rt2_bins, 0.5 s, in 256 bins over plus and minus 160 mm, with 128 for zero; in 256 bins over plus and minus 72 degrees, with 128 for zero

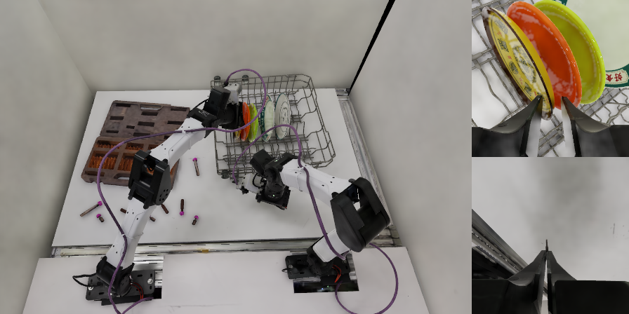R 191 -216 66, -1 -1 -100, 93 -37 0, 2. L 511 -108 126, 55 -58 -60, -49 -80 34, 24. Camera -166 -9 984, 52 -7 -85, -10 -99 2

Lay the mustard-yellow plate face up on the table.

0 127 128 128 128 128 128 255 128 128 128 128 128 128 184
